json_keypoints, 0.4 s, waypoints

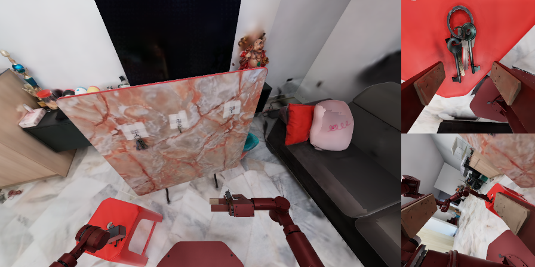R 372 -55 361, 0 100 -1, 50 -1 -87, 74. L 284 455 27, 0 0 -100, 37 -93 0, 59. Base. Camera 226 0 975, 66 -1 -76, -1 -100 0
{"right": {"points": [372.2, -175.0, 362.0, 348.4, -54.8, 401.8, 395.4, -55.3, 320.4]}, "left": {"points": [284.9, 455.3, 146.7, 298.9, 418.3, 26.6, 269.8, 492.2, 26.7]}, "base": [0.0, 0.0, 0.000]}

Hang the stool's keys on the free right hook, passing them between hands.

{"right": {"points": [372.2, -175.0, 361.9, 348.2, -54.8, 401.7, 395.3, -55.2, 320.3]}, "left": {"points": [284.6, 456.1, 130.0, 298.5, 419.7, 9.9, 269.8, 492.6, 10.1]}, "base": [-0.1, 0.0, 0.000]}
